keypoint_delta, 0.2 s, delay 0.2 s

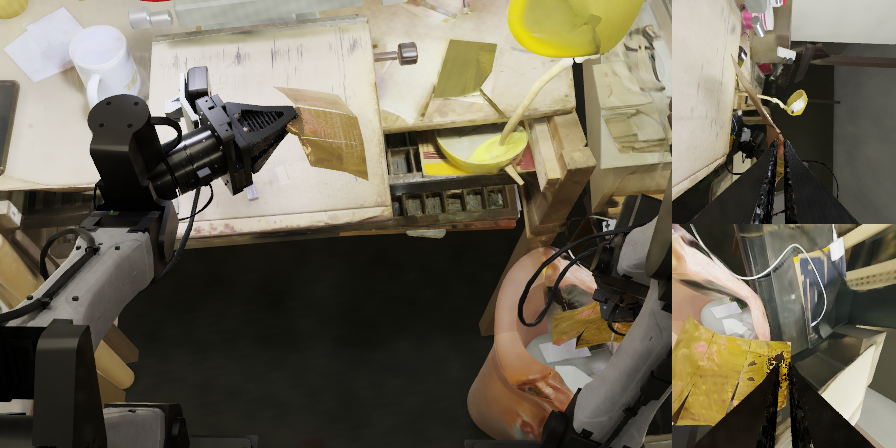R 429 937 351, 54 84 9, 84 -54 -6, 11. L -70 621 458, 84 8 53, 5 -100 7, 8. Camera 854, -2 89 46, 100 2 0

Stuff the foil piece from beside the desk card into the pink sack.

R508556499533480501511488502 L502501493506499490507482493
